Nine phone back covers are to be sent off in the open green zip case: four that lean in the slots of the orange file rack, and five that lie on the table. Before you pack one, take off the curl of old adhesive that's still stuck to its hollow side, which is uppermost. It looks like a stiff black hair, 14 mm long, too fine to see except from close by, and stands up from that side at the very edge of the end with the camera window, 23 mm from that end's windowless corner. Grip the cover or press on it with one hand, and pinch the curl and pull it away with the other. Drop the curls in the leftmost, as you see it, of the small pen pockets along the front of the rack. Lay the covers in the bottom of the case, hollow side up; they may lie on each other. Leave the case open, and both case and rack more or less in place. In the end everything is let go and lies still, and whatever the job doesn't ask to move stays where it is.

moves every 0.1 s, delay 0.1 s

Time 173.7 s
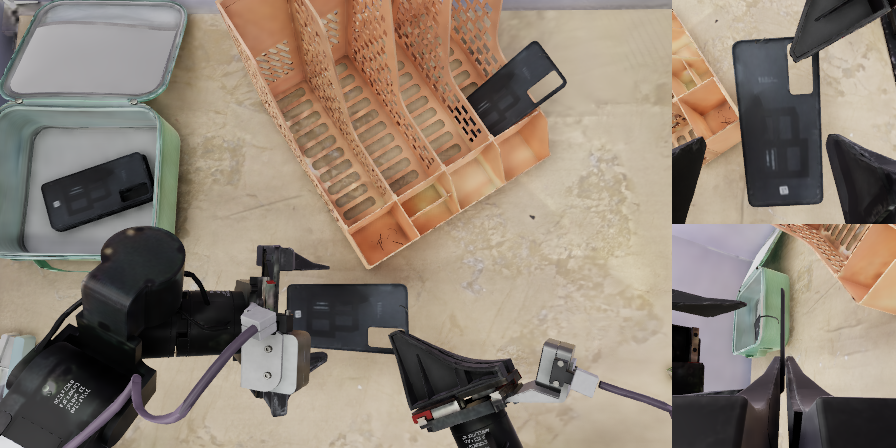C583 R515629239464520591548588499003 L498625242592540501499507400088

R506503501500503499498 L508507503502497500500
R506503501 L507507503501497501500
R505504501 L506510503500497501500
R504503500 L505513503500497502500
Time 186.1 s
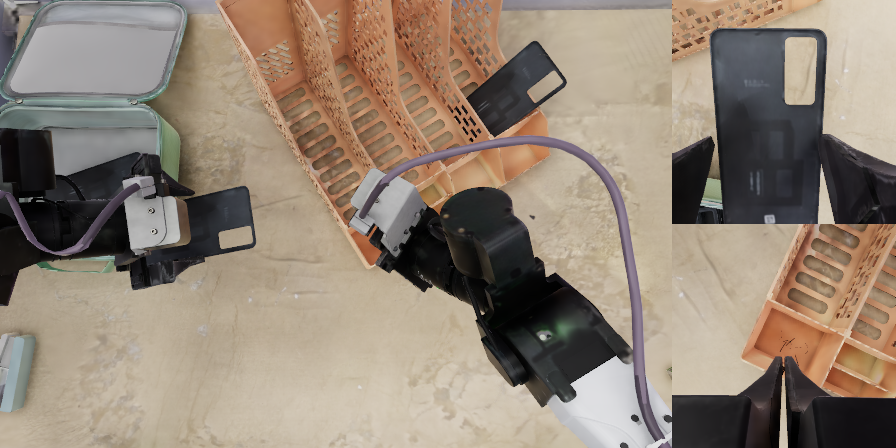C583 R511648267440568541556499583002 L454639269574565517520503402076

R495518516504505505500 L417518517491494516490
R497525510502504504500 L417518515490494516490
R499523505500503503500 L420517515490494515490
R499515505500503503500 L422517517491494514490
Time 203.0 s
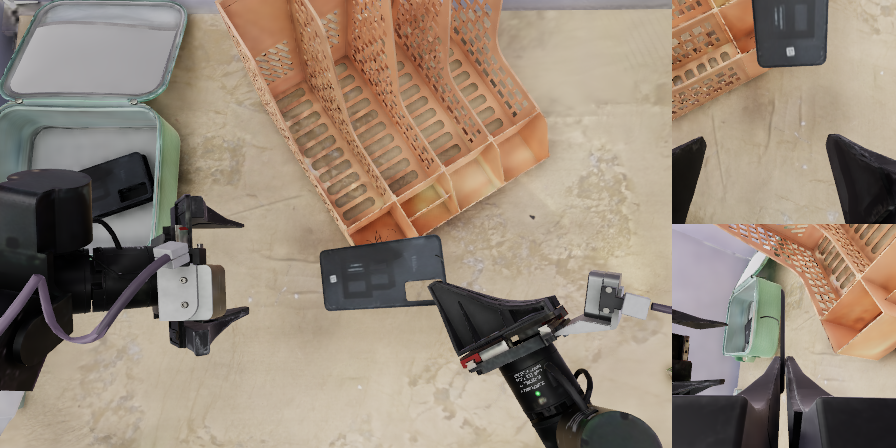C583 R525627251457520588552585506003 L476628253585552509508505400088

R494510483497516503498 L535484481502503490500
R494512485497514501498 L536485482503503490500
R495512487497512500498 L534487483503502491500
R500512494498511499498 L525490488502501493500
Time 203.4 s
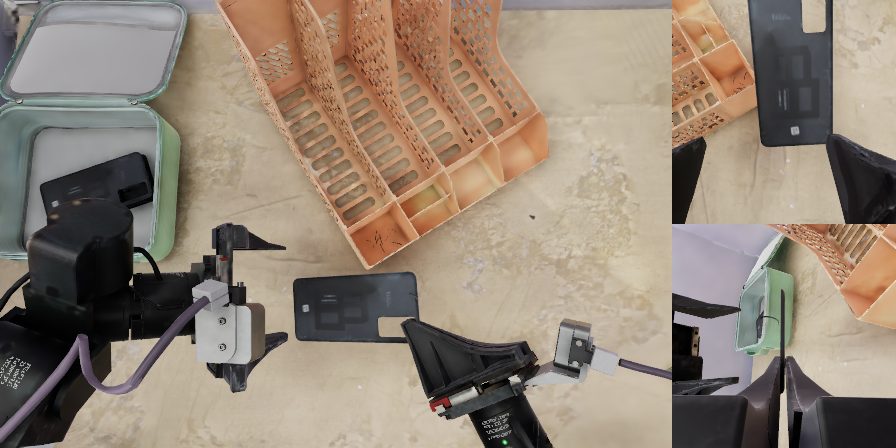C583 R518627241459519589548588503003 L487625246589545506503506400088

R503511499498510498498 L523494493502500494500
R506511503499509497498 L519500499503498496500
R505510504499508497498 L517505500502498497500
R504511503499506497498 L515507500502498499500
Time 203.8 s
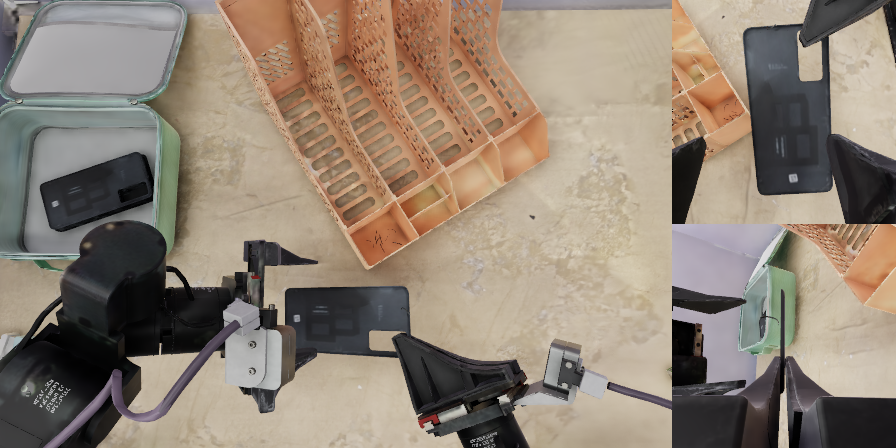C583 R516627238461519590547589501003 L495624242591540503500507400088

R505511505499506496498 L511507503502497499500
R505511506499505496498 L508510504501497500500
R505510506499505496498 L506513504500497501500
R505510506499505496498 L506513504500497501500
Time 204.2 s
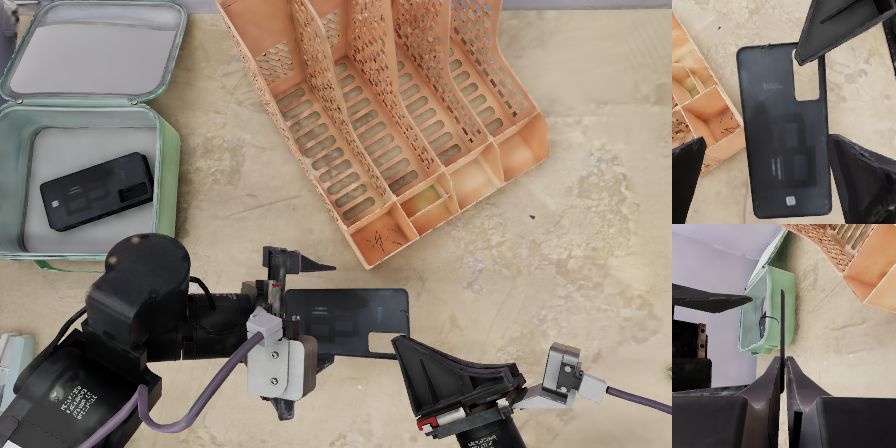C583 R516627238462519591547589501003 L499624241592539502499508400088

R504509505499504497498 L505514503500497501500
R503506503499503498498 L505516502499497502500
R502502502 L504515502499497502500
L502513503499497502500
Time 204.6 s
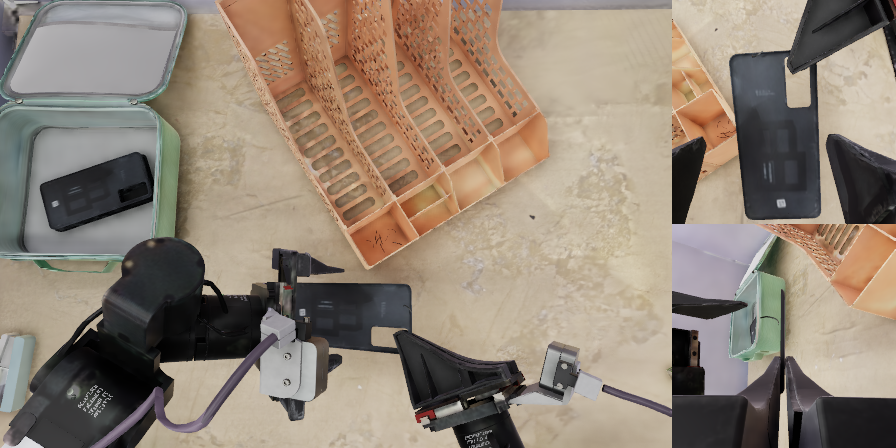C583 R517630239466521592549587498003 L501626241592539501498508400088

L500511504500497501500
L499510505500497501500
L499509504500497501500
L498509504500497501500
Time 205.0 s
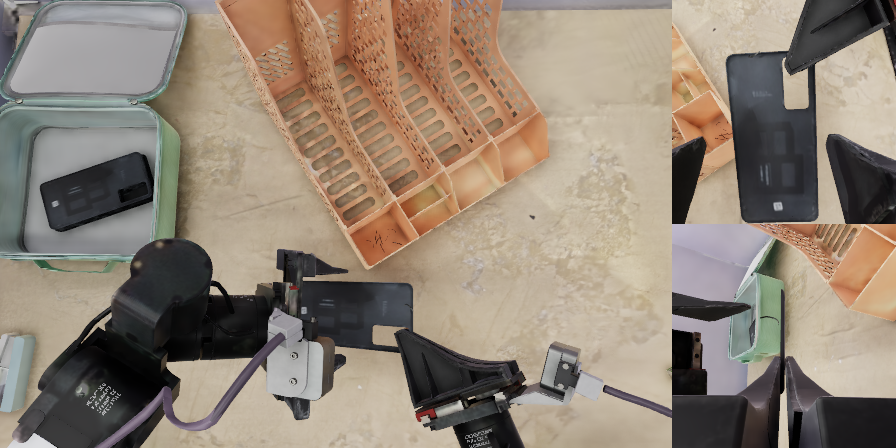C583 R517630239467521592549587498003 L502626241592539501498508400088

L498508503500497501500
L499505503
L500501502
hold
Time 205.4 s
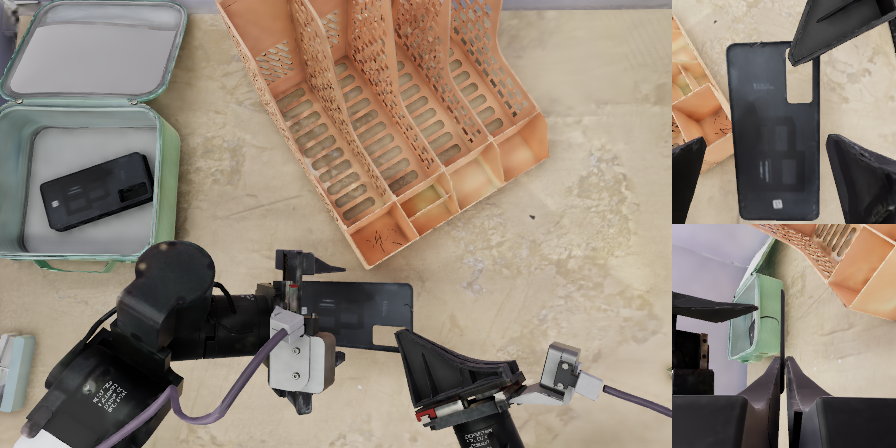C583 R517630239467521592549587498003 L502629241592540503500507400088

hold
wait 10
L501505498498500501500
L502510497496499502500
L502511497496499502500
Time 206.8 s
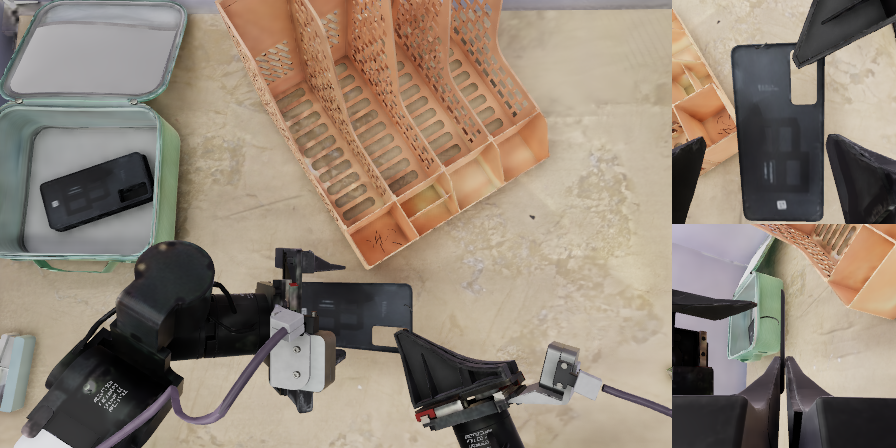C583 R517630239466521592549587498003 L502629242592540504501507400088

L503512498496499503500
L504512500496499503500
L503510501497499502500
L504510501497500502500
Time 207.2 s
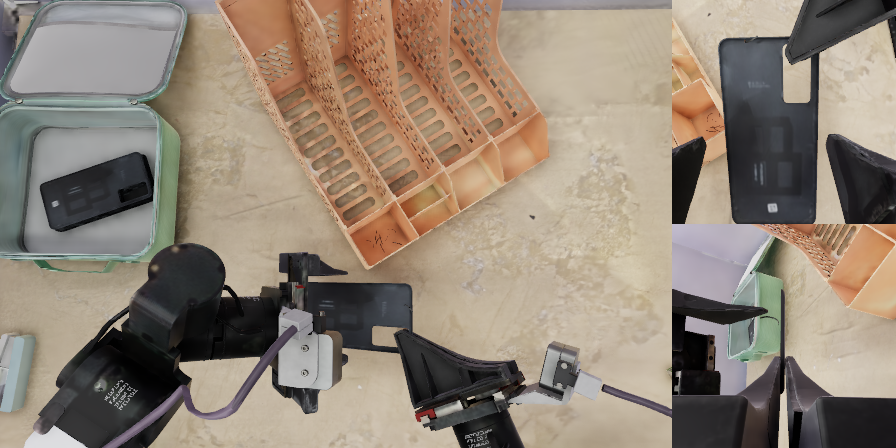C583 R517630239466521592549587498003 L503632240591542502501504400088

L504509501497500502500
L505510502497501502500
L506510502498501502500
L504505503
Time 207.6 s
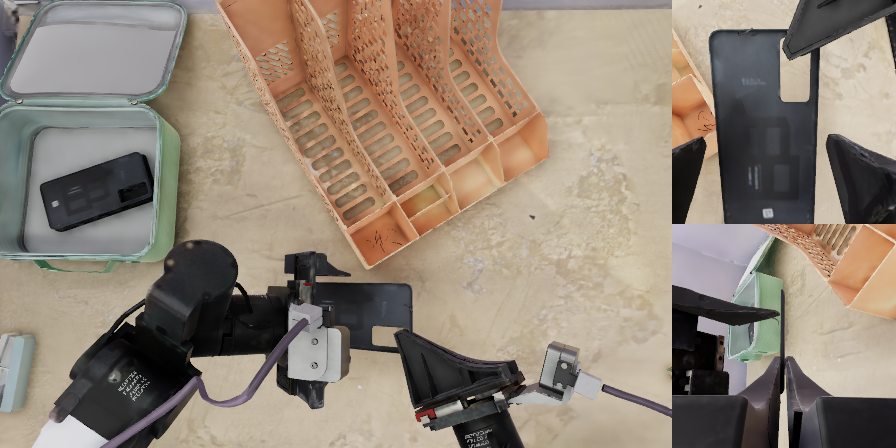C583 R517630239466521592549587498003 L503635240590544500500501400088

L503500503
L502498503
L502497503
L502497503
L502497503
L502497503
L502497503
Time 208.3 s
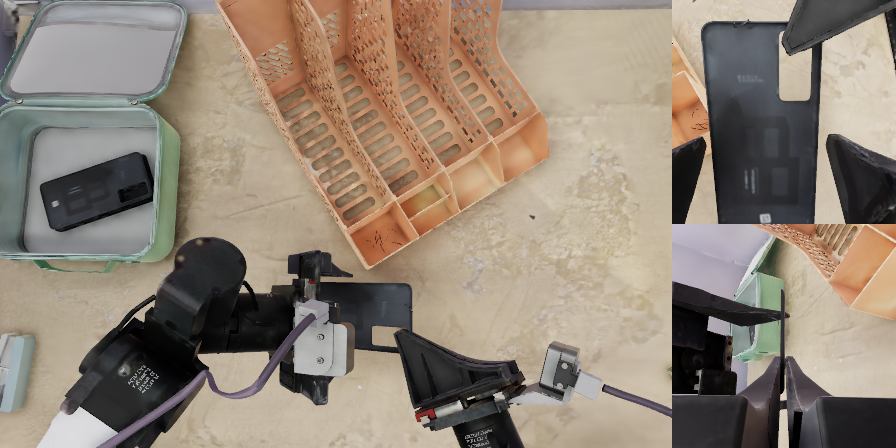C583 R517630239466521592549587498003 L504637240589545500500499400088

L501497502
L501498501
hold
hold
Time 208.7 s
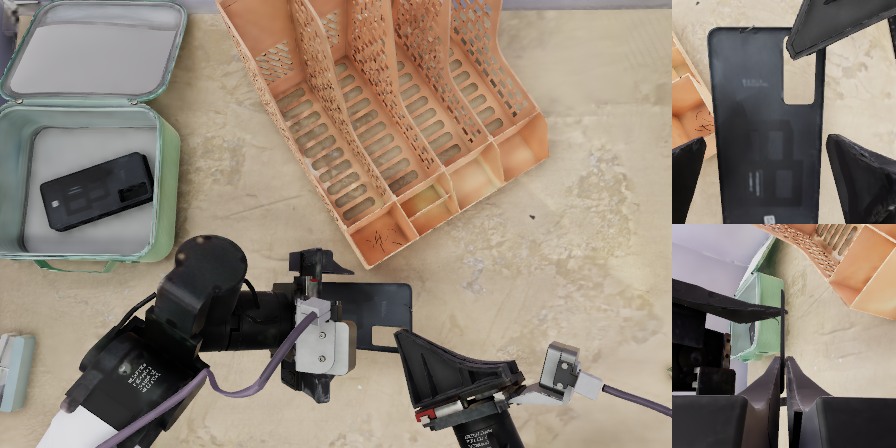C583 R517630239466521592549587498003 L504636240590544500500500400088

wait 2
L500500500499500500472
L500500500499500500472
L500500500499500500480
L499500500500500500485
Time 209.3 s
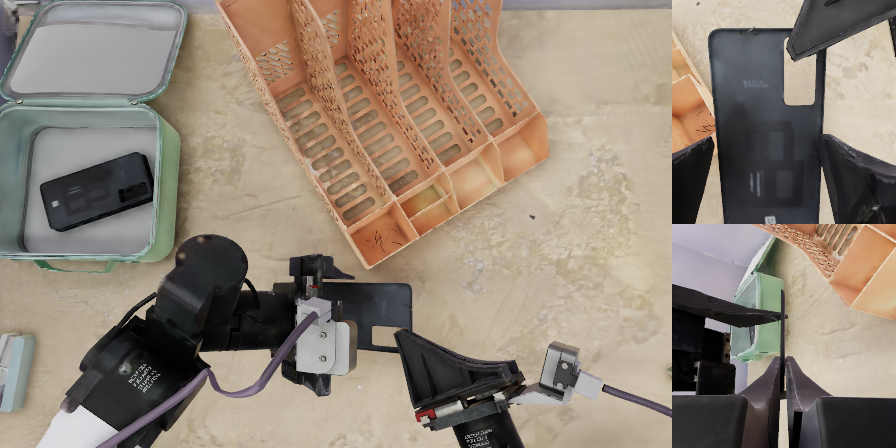C583 R517630239466521592549587498003 L504636241590545500500500400076

L500500500500500500485
L500500500500500500485
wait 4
R500500500500500500527
R500500500500500500527
R500500500500500500522
hold
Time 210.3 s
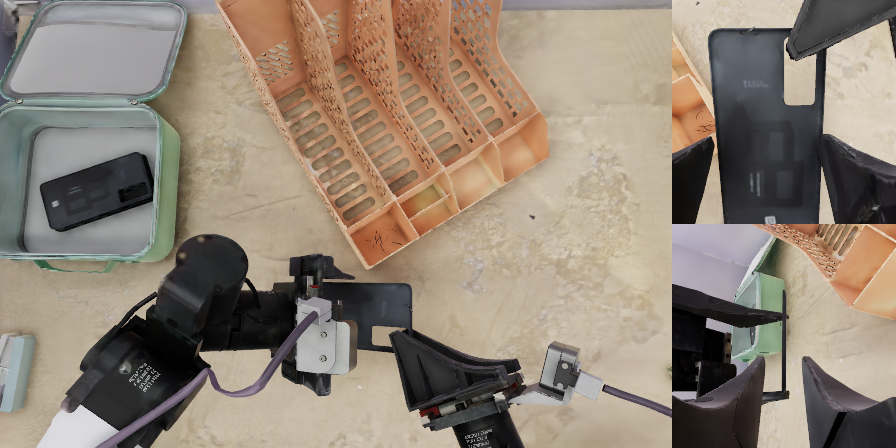C583 R517630239466521592549587498028 L504636241589545500500500400076

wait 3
R505498499502501502500
R511494499503502503500
R519488496506501505500
R526486493508500506500
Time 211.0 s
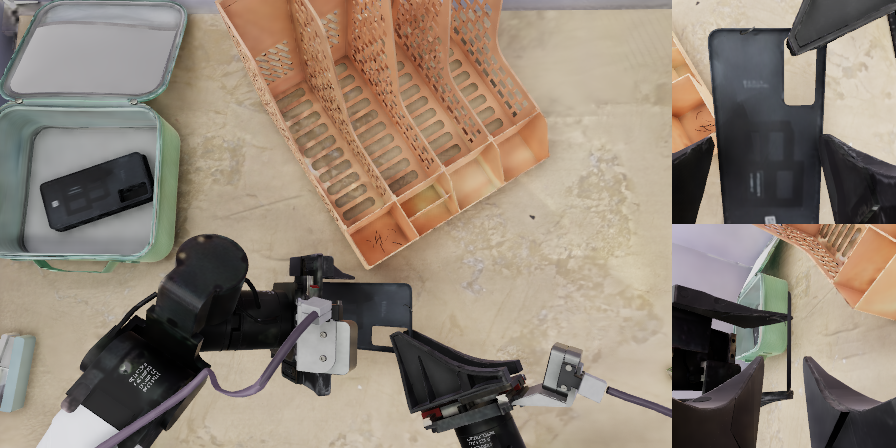C583 R518627239466519592547588499029 L504636241589545500500500400076

R518493490513488495500
R504498489519476483500
R493505492524466469500
R487511493528460461500
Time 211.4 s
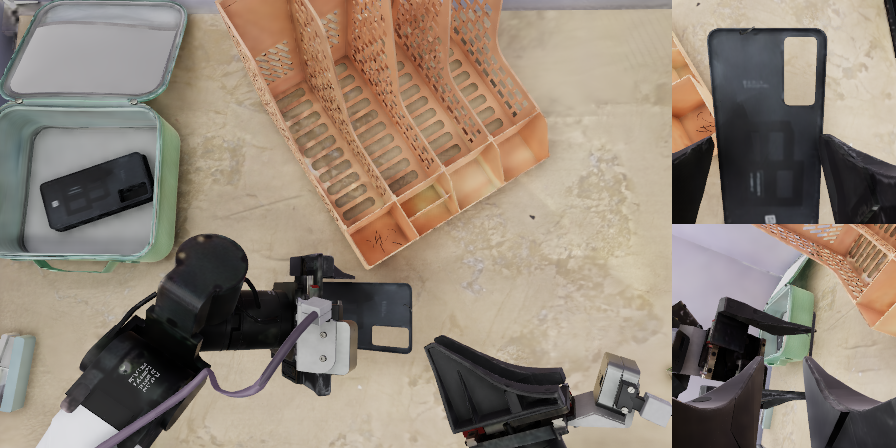C583 R524619238459505591544588515029 L505636241590544500500500400076

R486512493530457457500
R485511491531454455500
R484505490532451455500
R486499490533450457500
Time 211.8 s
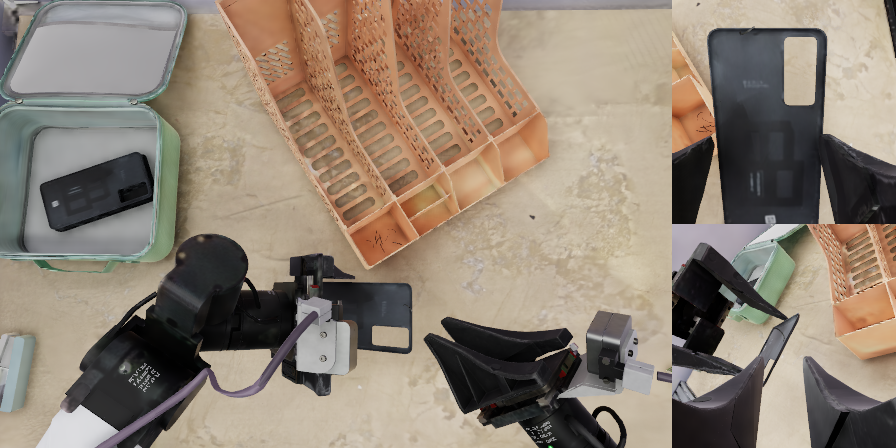C583 R524623241435508576564560548029 L505636241590544500500500400076

R489499490532451458500
R491504490530453459500
R493505491526458463500
R495503493524463468500
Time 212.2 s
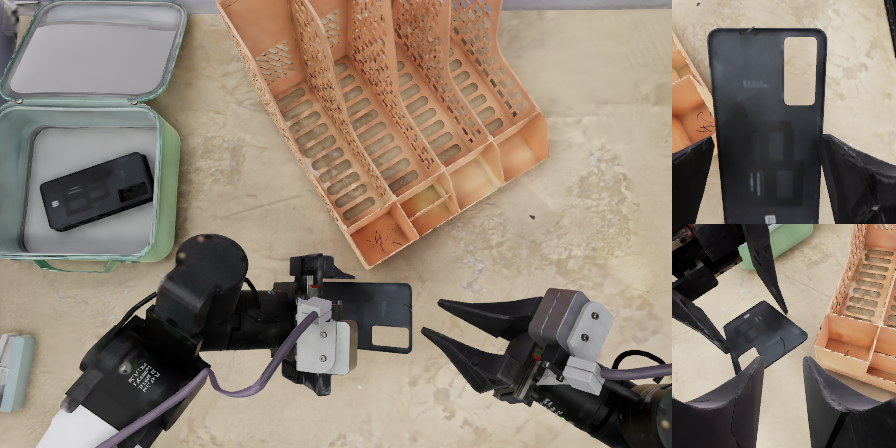C583 R520618244414523545548512587029 L505636241590544500500500400076

R493505497518473477500
R491507501514481484500
R486517500508488490500
R482523500504491494500
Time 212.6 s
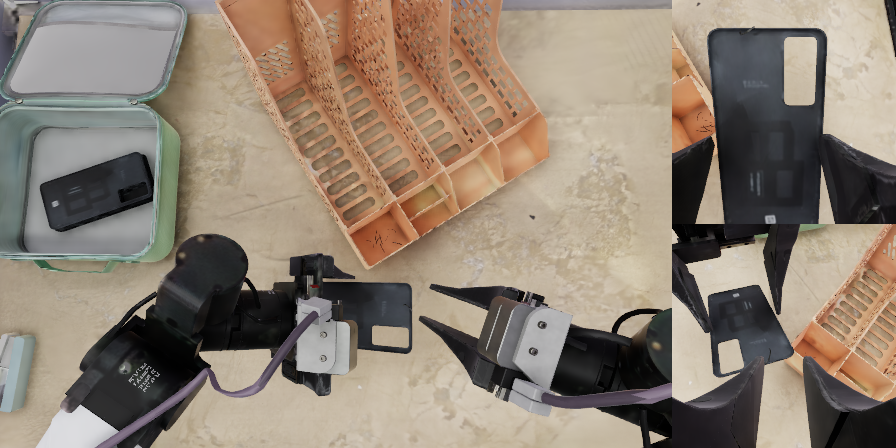C583 R518617246411532533532491594029 L505636241590545500500500400076

R482524498501494496500
R486523500500496497500
R493517500
R497514499
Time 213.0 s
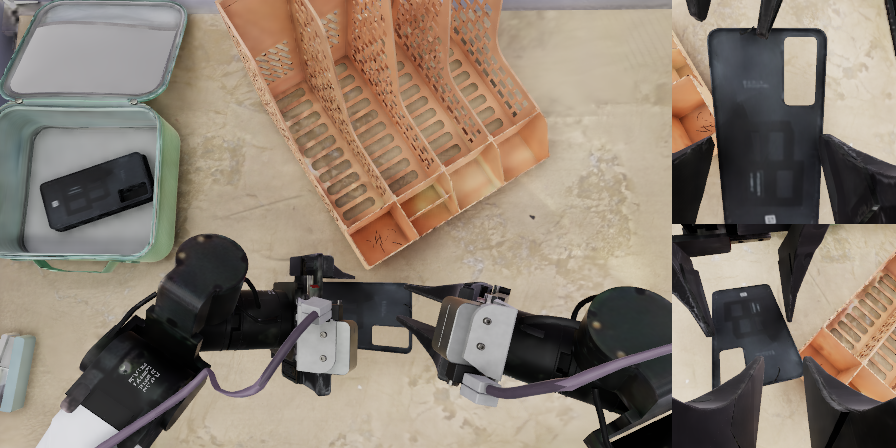C583 R513622246411536527525490596029 L505636241590545500500500400076

R500512498
R501512498
R501513497
R501513497
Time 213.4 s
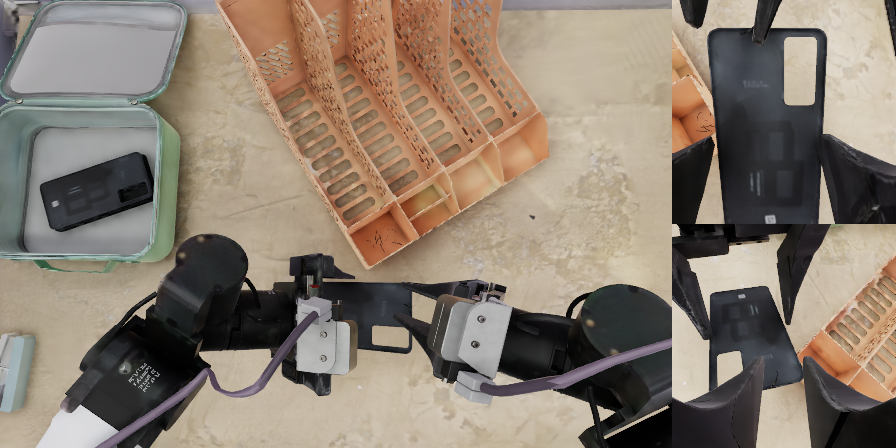C583 R512622246411535527525489596029 L505636241590545500500500400076

R501511497
R500507498
R499502499
hold
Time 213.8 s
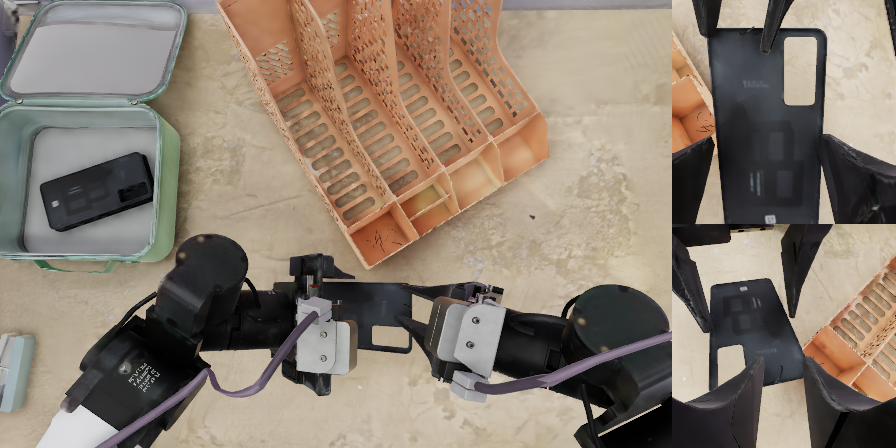C583 R513625245411537527524489596029 L505636241590545500500500400076

hold
hold
hold
R501501500500501499472
R501501501500501498472
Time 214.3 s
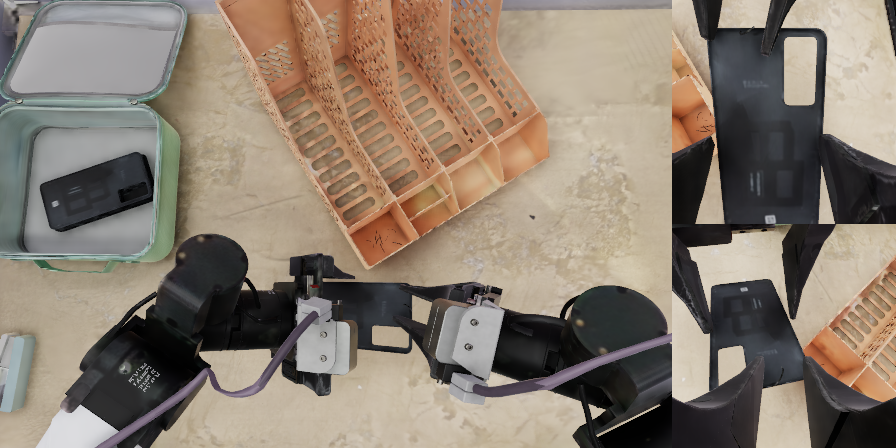C583 R512625245411537526524488596023 L505636241590545500500500400076

R500501500500501498483
hold
hold
hold
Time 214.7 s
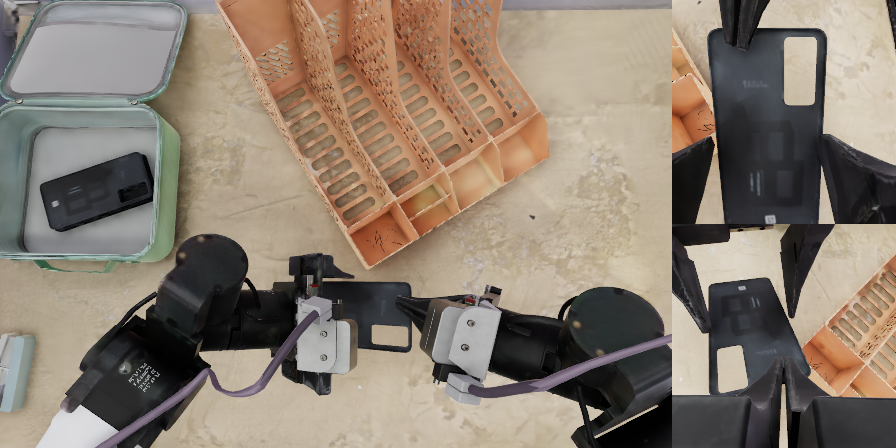C583 R512625246411537527524487596002 L504636241589545500500500400076

hold
R500499499
R497494499
R495489500
R492484499499500499500
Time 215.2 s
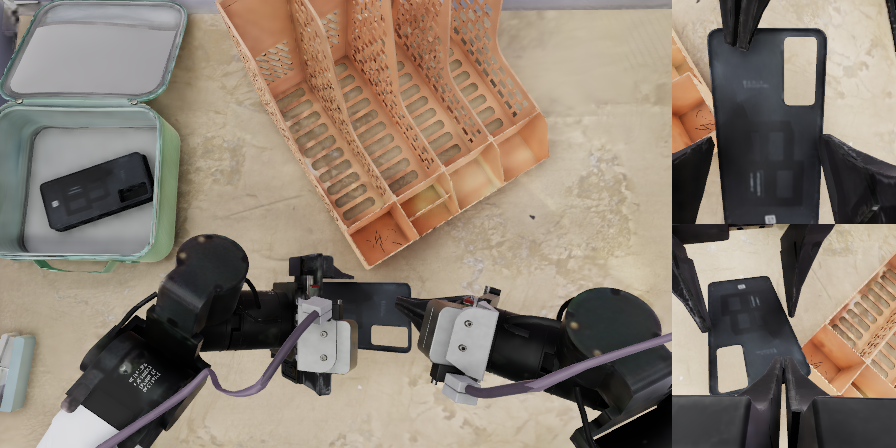C583 R512626245412538528525487596002 L504636241589545500500500400076

R490481498
R497477496499499501500 L498501498499501500490
R506477495 L496503496
R512480503499504500500 L479506497498500504490
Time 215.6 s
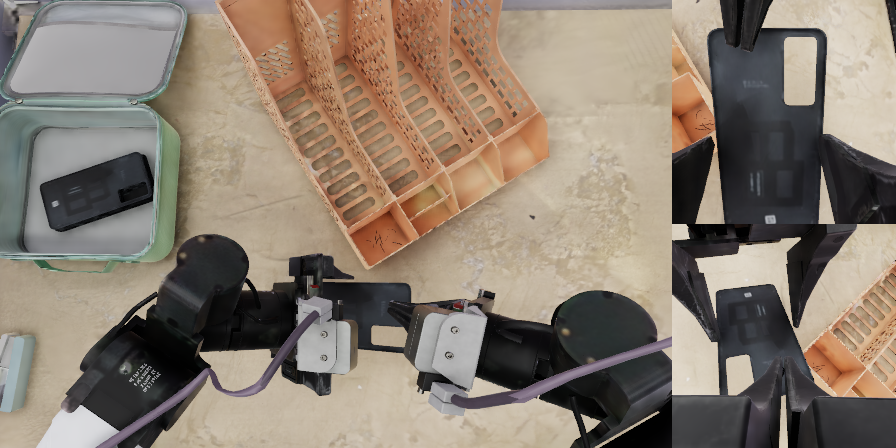C583 R510622244412541526523488597002 L504636241589545500500500400076

R514481510500508500500 L462509497497500508490
R509495524498513498500 L439506505497497511490
R504510535495518495500 L424502511498495513490
R499526544490522492500 L419497517499495513490
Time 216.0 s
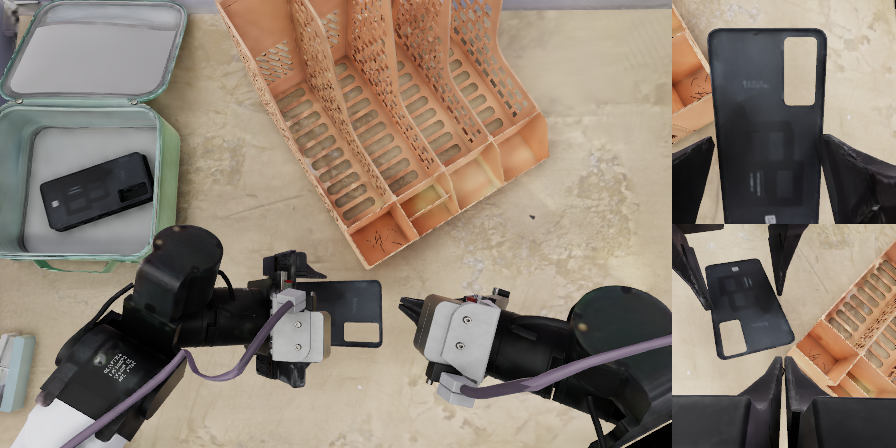C583 R513621247416544530529489595002 L493640242585552501504496400076

R496536549488525491500 L419495520500496513490
R493535549489525491500 L422499522499497513490
R491530549491524493500 L423508524497497514490
R489522547496520496500 L424515526494496515490
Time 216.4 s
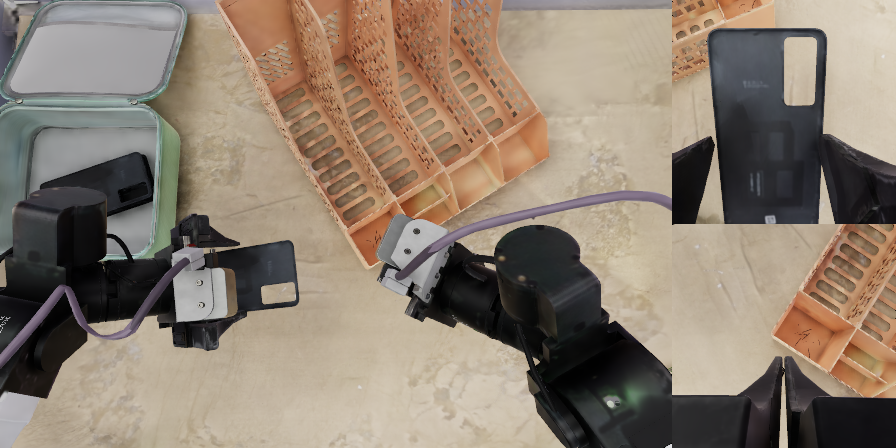C583 R512639260432563538548498588002 L466638254578561512515500401076

R488518544499516499500 L424515529494496515490
R490518533502511502500 L424513531495496515490
R491516526504508504500 L424512531495496515490
R492517520505505505500 L424513529494495515490
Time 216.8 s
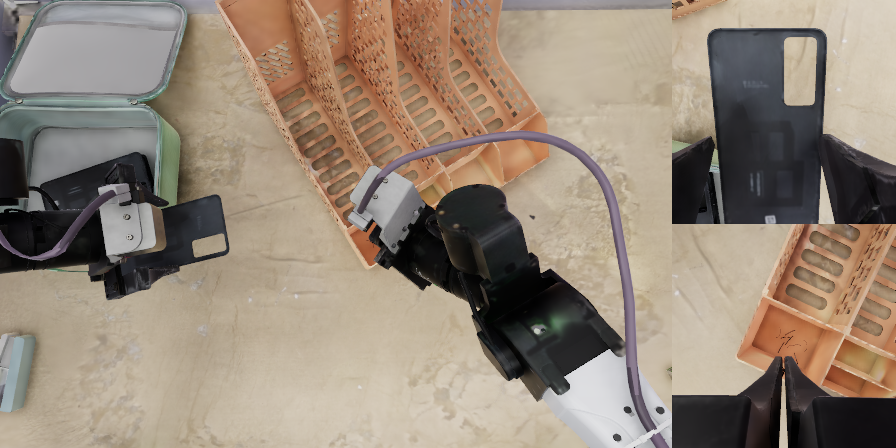C583 R511649267441569541557499582002 L446641266570569517522501403076

R494523514504504505500 L424513528493495515490
R496526507502503504500 L426513529493495514490
R498523505500503503500 L427512529494494514490
R497510506502502504500 L439520527496495512490
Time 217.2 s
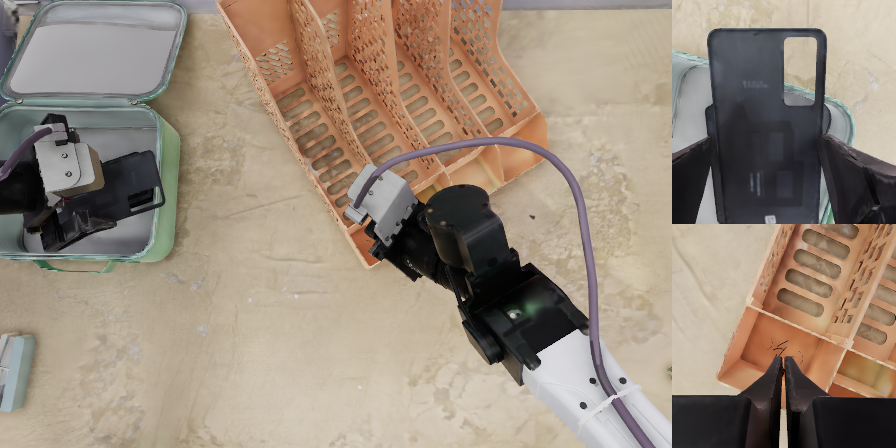C583 R511657269442569543558499581002 L423644281559578522530504405076

R496500507503502504500 L449527525499496510490
R497497506503502504500 L469542510497498506490
R497497505502502504500 L482551502496499504490
R498498504501502504500 L490550496496500503490
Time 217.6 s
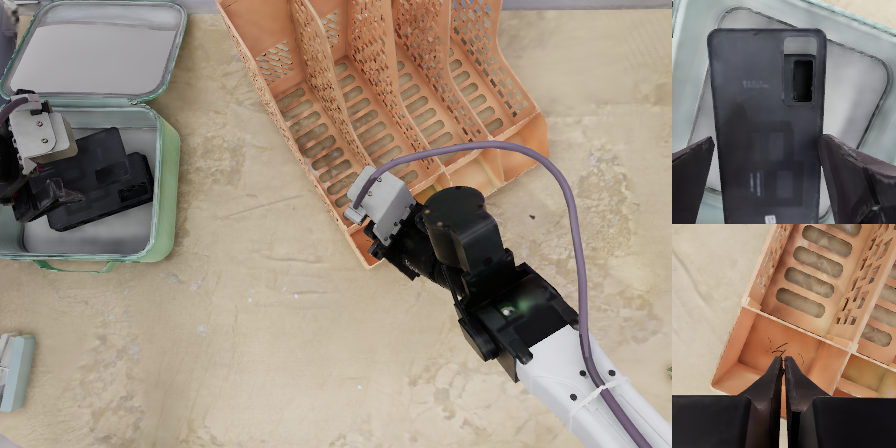C583 R511659270441568544559498581002 L410652289552582524534506406076

R498498504501502504500 L493547494496500502490
R498499503501502503500 L493537496497500502490
R498499502 L494529495497500502490
R498499501 L494520496497500502490
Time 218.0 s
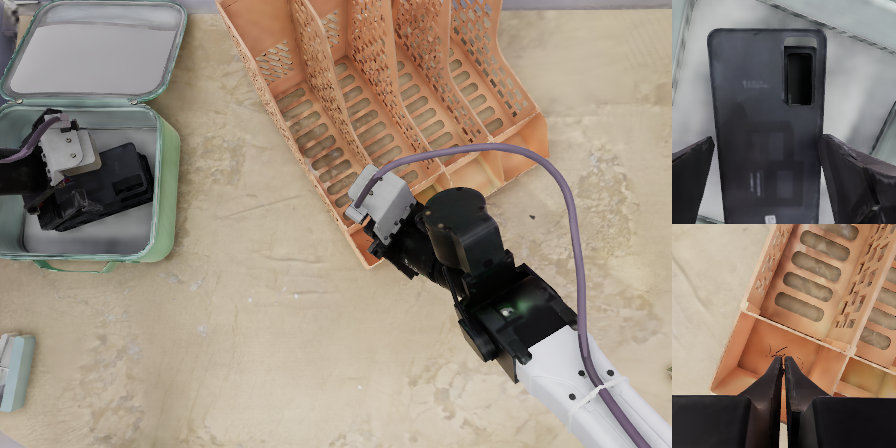C583 R510659270441567545560499580002 L410664287552583522534504406076

L494514495497500501490
L494511495497500501490
L495510493496500501490
L495510492496500501490
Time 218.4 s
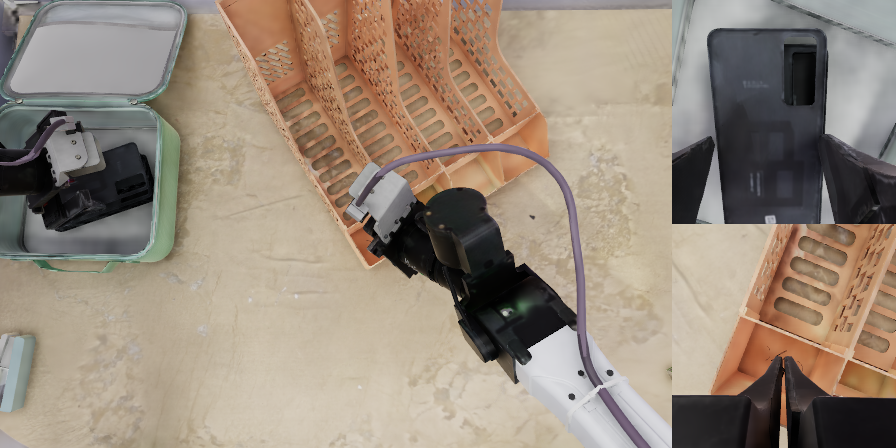C583 R510658271440566546560499580002 L410665288551583523534505406076

L496510492495500501490
L496510492495500501490
L496507493496500500490
L497502494
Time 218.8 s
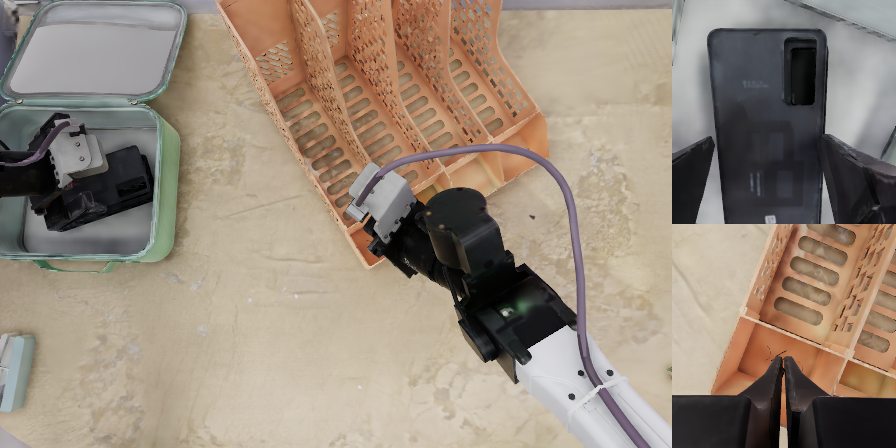C583 R510658271440566546560499580002 L409668287551583521533504406076

L499498496
L500497498
L502497500
L501497501
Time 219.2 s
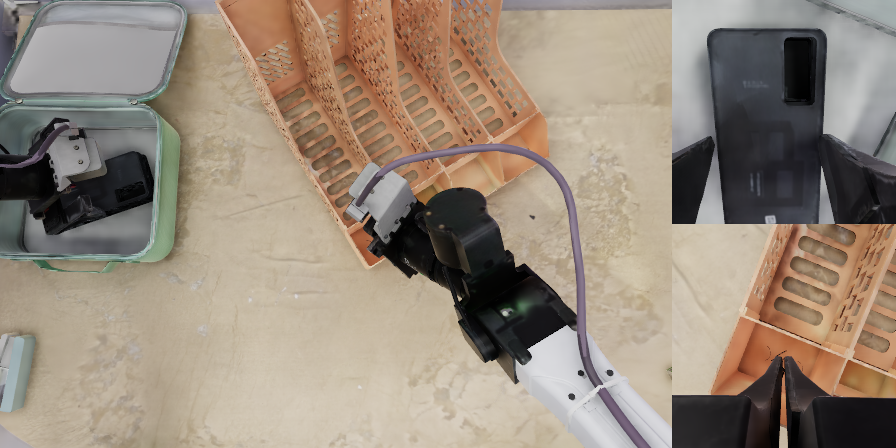C583 R510658271440566546560499580002 L408669286551584519534501406076

L501497502
L501497502
L501497503
L501497503
L501497503
L501497503
L501497502
L501497502
L501497502
L501498502
L501498502
hold
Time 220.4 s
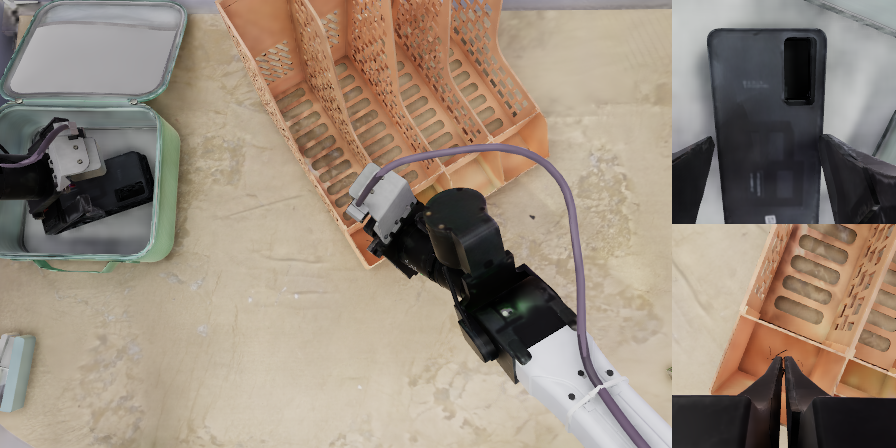C583 R510658271440566546560499580002 L408669286551584519534501406076

hold
R500500500500500500528 L500499501501500500514
R500500500500500500528 L500499501501500500514
R500500500500500500523 L500499501501500500512
hold
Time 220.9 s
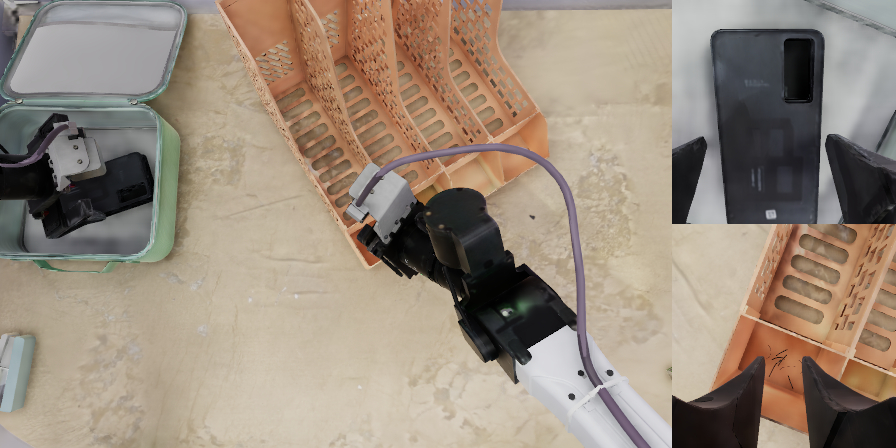C583 R510658271440566546560499580028 L408669286551584519534501406088

hold
hold
hold
R500499498 L501497498499500500500
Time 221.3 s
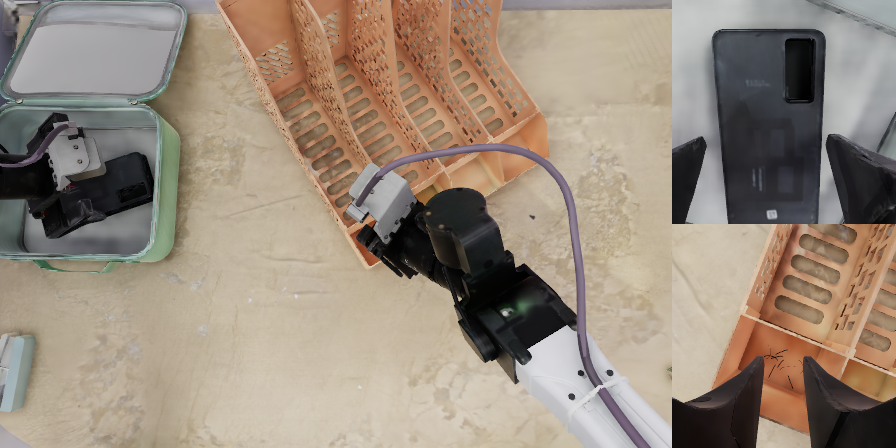C583 R510658271440566546560499580029 L408669286551584520534502406088

R501500497498500499500 L502496495
R503488493497500499500 L503480490496500499500
R504475489496500498500 L504463486494499498500
R502456489499501500500 L503443488496500499500
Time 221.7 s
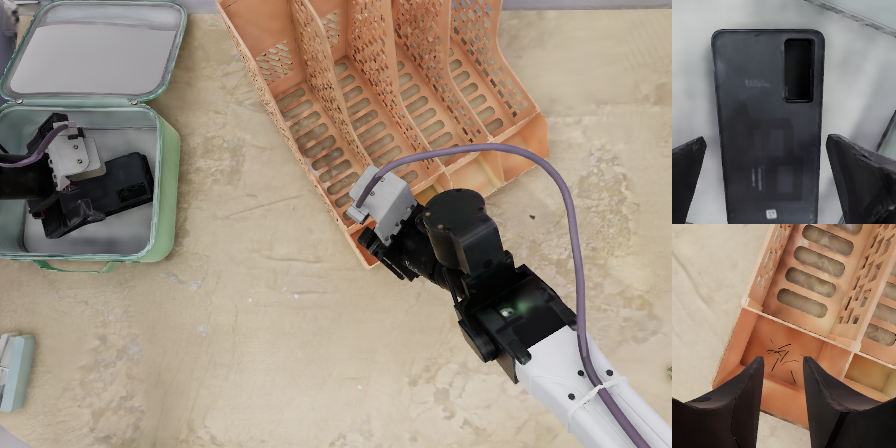C583 R511660269442568543560501580029 L408667286551584519534501406088

R498437490503501502500 L502431491499500500500
R496440489506501503500 L502443486
R495450489506501503500 L503461480498500499500
R498467489504502502500 L504480476496500499500
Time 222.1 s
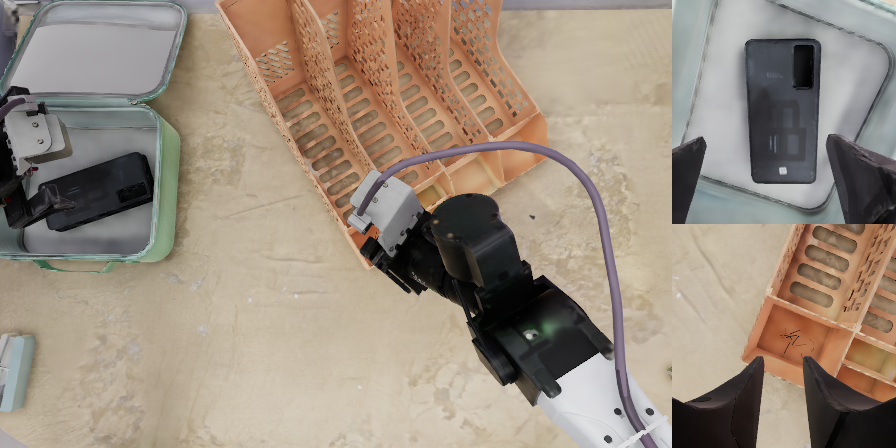C583 R510647264440568543559501581029 L408648287550584522534505406088

R500478491502503501500 L503489478496500499500
R501482493502503501500 L501494482497500499500
R501483495502503501500 L500496485497500499500
R501483495503503501500 L499497485497500499500
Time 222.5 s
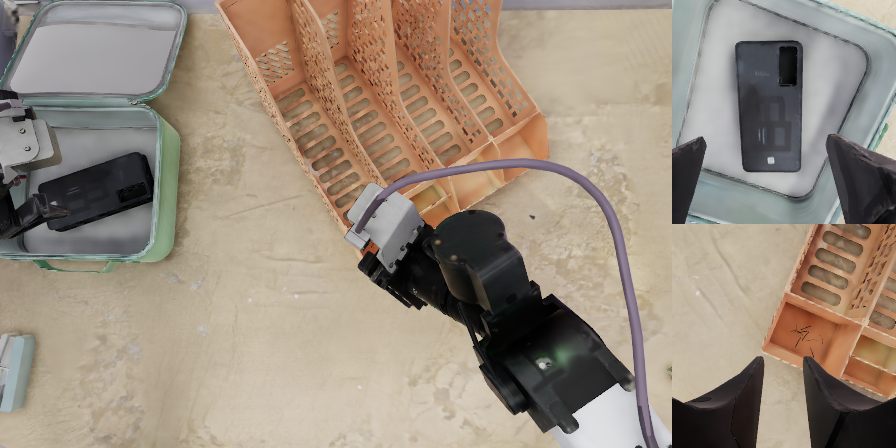C583 R510645261440568542558501581029 L409645284550584522534505406088

R501484495503503501500 L498497484497500499500
R501484494503502501500 L498497482497500499500
R501485494503502501500 L498497483497500499500
R502488496502503501500 L497498486497499499500
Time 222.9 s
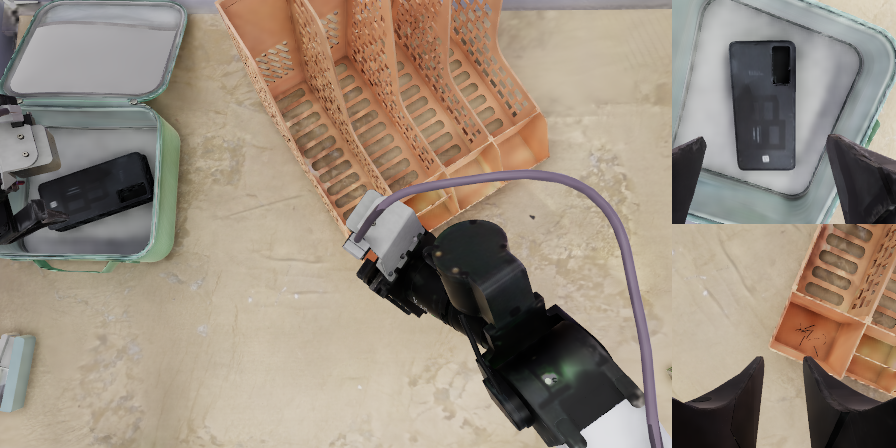C583 R510643259440568542558501581029 L409644282550584521533504406088

R502490498502503501500 L497500488497499499500
R502491500502503501500 L497502489497499499500
R502492501502503501500 L498502490497499499500
R502491501502503501500 L497500491
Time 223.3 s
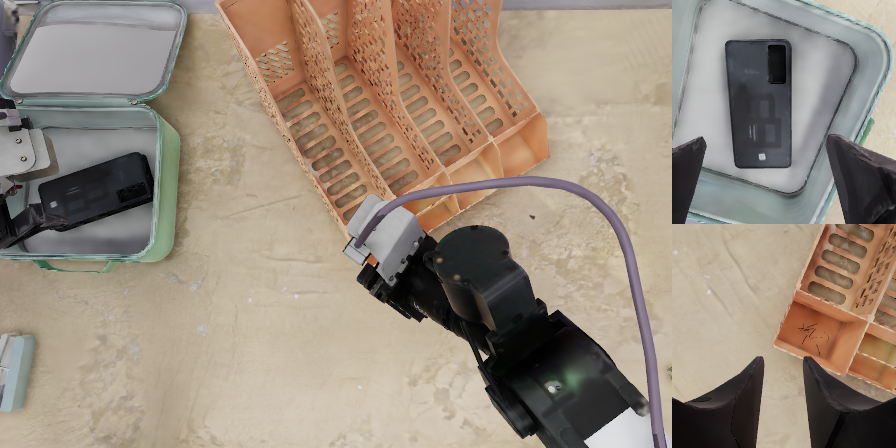C583 R509642258440567542558501581029 L409644281550584521533504406088

R502491501502503501500 L497499493
R502491501502502501500 L498499494
R501493501 L500501496
R500497500 L501501498
